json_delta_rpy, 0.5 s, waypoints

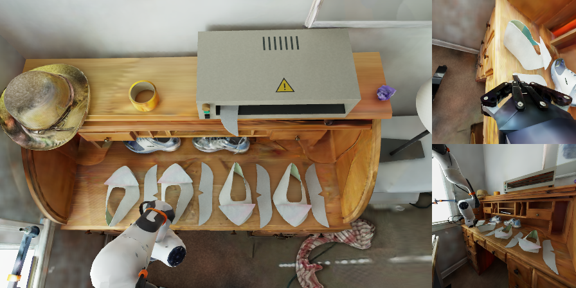R 410 191 184, 33 57 -75, 86 14 48, 3. Camera 335 -145 1435, 34 8 -94, 16 -99 -2

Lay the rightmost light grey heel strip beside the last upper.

{"arm": {"position": {"x": -4.4, "y": 4.3, "z": -12.6}, "rotation": {"roll": 1.4, "pitch": -0.7, "yaw": 0.5}, "grip": 0.00}}
